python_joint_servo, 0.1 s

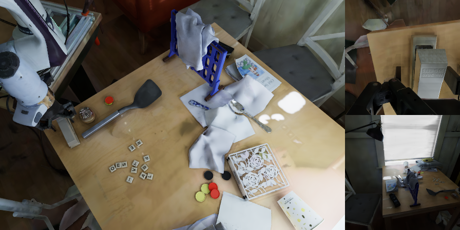R joints -56 14 2 -155 -4 170 -8, 238 -322 29, 0 -1 -100, 66 75 -1, 65. Camera 727 -548 820, -13 43 -89, 96 29 0
arm.servo_j([-0.976, 0.248, 0.030, -2.704, -0.062, 2.968, -0.146])
arm.gripper.move(0.065)

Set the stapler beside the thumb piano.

arm.servo_j([-0.992, -0.134, 0.059, -2.914, 0.011, 2.785, -0.200])
arm.gripper.move(0.064)
